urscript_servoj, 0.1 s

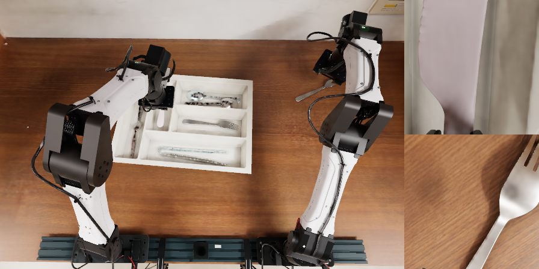R joints -15 150 146 -71 5 20, 540 -408 78, 22 -15 -96, -59 -81 -1, 51. L joints -16 117 88 -46 -2 -12, 431 137 67, 23 -3 -97, -6 -100 2, 14. Camera 15 2 801, 39 1 -92, 1 -100 0
servoj([-0.2569, 2.6143, 2.5555, -1.2410, 0.0887, 0.3479]) # right
rq_move(117) # right
servoj([-0.2793, 2.0426, 1.5373, -0.8091, -0.0422, -0.2060]) # left
rq_move(216) # left

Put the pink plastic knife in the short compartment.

servoj([-0.2720, 2.6201, 2.4815, -1.1927, 0.1003, 0.6006]) # right
rq_move(114) # right
servoj([-0.2841, 2.0514, 1.5004, -0.7657, -0.0533, -0.1832]) # left
rq_move(255) # left
